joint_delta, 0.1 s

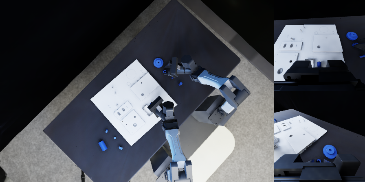R joints -5 105 47 20 -34 -23, 425 -204 27, 69 50 -51, 59 -81 -1, 37. L joints -43 102 57 -6 -26 -28, 338 12 44, 72 -6 -69, -10 -100 -1, 11. Camera 402 99 1428, 5 -6 -100, -75 -66 0

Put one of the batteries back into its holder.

R500500500500500500499 L498499483509499498489
